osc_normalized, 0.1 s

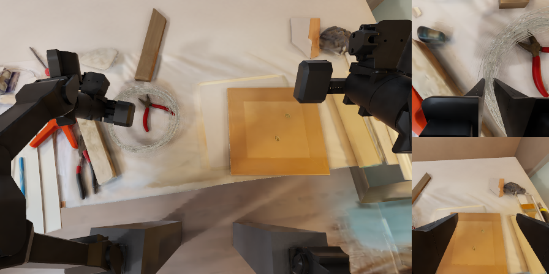R 356 -224 278, 76 1 -65, 3 -100 1, 86. L 377 281 38, 34 -5 -94, -17 -98 -1, 10. Camera 106 3 626, 33 1 -95, 2 -100 0

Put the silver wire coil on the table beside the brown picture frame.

[0.000, 0.000, 0.000, 0.000, 0.000, 0.000, -1.00, -0.028, -0.046, 0.000, 0.001, 0.003, -0.035, 1.00]
